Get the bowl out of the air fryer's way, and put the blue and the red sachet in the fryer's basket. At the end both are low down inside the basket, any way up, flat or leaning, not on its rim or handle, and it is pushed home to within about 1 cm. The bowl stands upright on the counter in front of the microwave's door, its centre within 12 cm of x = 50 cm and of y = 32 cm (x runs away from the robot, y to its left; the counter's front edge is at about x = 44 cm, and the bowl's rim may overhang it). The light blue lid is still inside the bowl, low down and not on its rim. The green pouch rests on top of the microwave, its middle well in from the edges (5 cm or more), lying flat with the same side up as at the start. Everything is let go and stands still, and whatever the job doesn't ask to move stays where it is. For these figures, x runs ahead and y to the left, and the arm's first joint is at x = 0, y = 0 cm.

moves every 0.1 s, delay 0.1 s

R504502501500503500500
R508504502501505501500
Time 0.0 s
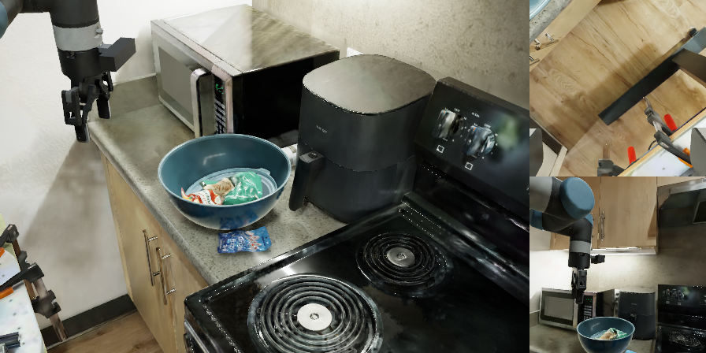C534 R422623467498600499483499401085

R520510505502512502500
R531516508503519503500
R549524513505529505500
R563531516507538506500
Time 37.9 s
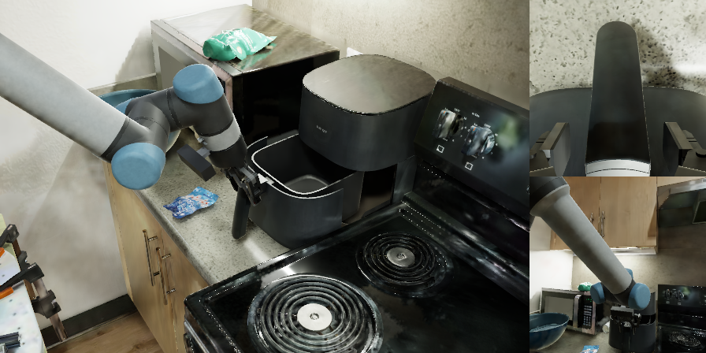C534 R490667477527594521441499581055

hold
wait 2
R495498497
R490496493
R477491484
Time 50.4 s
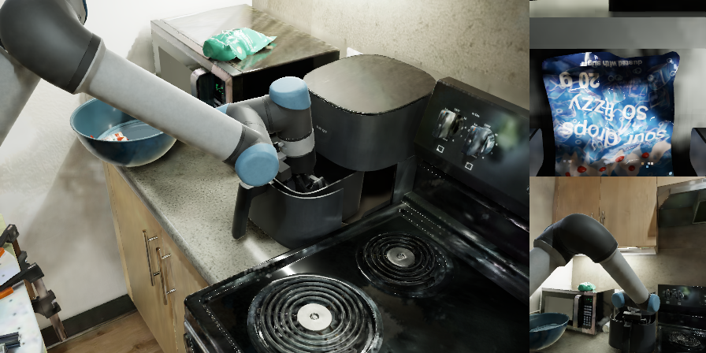C534 R522686496513599510441499581085

R488433491492500510500
R486418491492500510500
R484408492495500507500
R482402494497500504500
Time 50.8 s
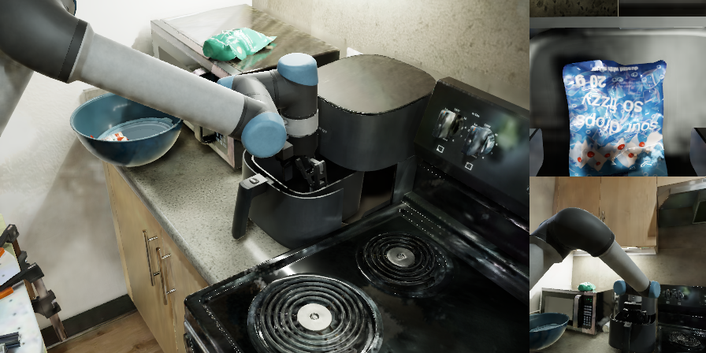C534 R519674494505600504441499581085

R469413502
R457425509
R438445520
R422462528
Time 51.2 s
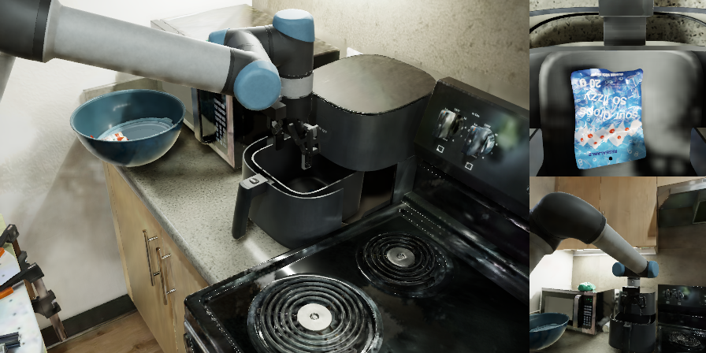C534 R511652494502600502441499581085

R410475534
R403483538
R399487540
R398490541
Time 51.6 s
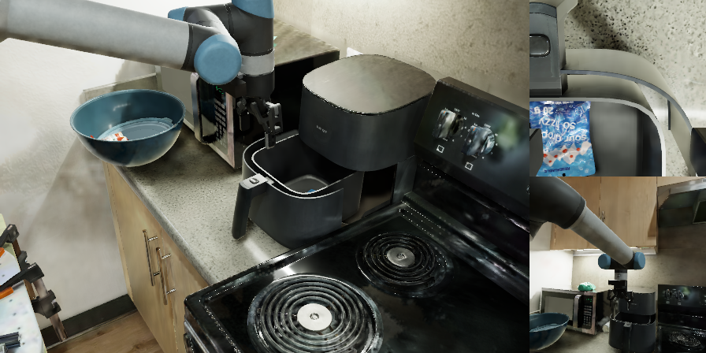C534 R492647501502600502441499581085

R397492542
R398494544
R399498547501500498500
R401500550
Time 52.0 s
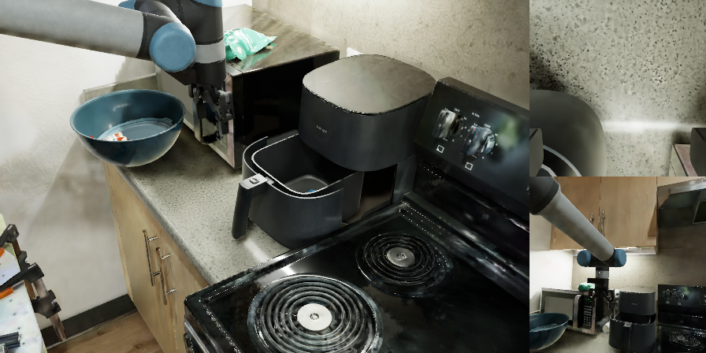C534 R468645511502600502441499581085

R403504554501500497500
R405507557502500497500
R407511560502500496500
R409513562503500496500
